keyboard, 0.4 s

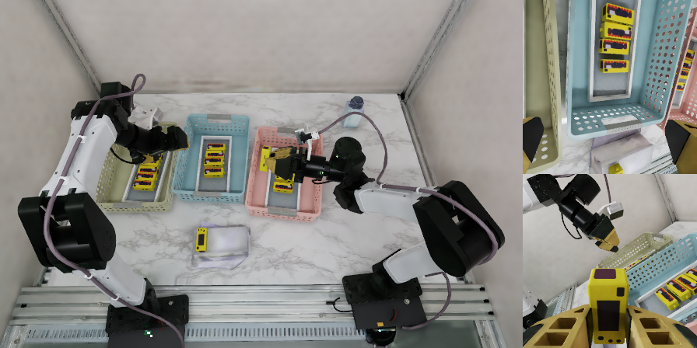R 28 634 417, -98 1 19, 17 52 84, 25. L -236 675 465, 43 86 27, 89 -46 6, 93. Camera 856, 1 86 51, 100 -1 0

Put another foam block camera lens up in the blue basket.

R> f1 x7 L> d104 r32 s3 k14 q5 l32
